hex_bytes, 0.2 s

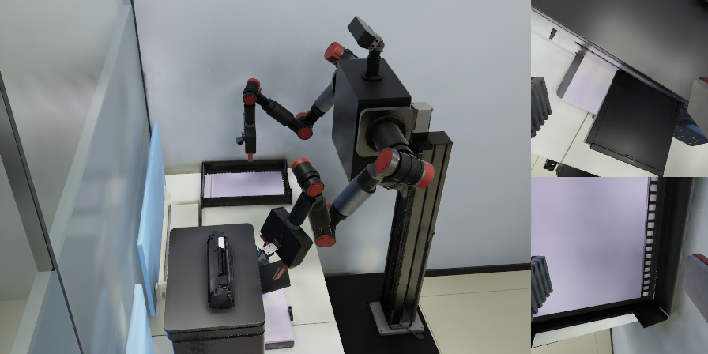R -65 1224 1972, -2 96 26, -7 -26 96, 69. L 12 1094 1160, -38 93 1, -56 -24 79, 70. Camera 1398, 0 56 83, 100 0 0

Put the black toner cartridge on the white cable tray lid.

8008008008008008000139098BE6A472687997F000
